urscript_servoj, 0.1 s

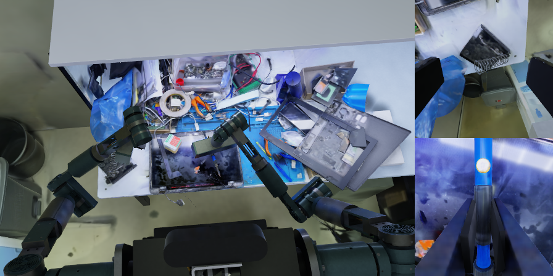R joints -67 104 57 -86 0 102 23, 430 -24 46, 16 9 -98, 23 -97 -5, 11. L joints -128 -86 147 -109 -33 137 35, 410 255 189, 1 26 -97, -97 24 5, 73. Camera 7 12 1297, 35 -2 -94, -8 -100 -1
servoj([-1.1714, 1.8154, 0.9971, -1.4926, -0.0005, 1.7767, 0.3992]) # right
rq_move(220) # right
servoj([-2.2258, -1.5082, 2.5617, -1.9102, -0.5676, 2.3847, 0.6179]) # left
rq_move(21) # left

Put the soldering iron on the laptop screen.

servoj([-1.0937, 1.8960, 0.9073, -1.3196, -0.0210, 1.7215, 0.6080]) # right
rq_move(255) # right
rq_move(24) # left
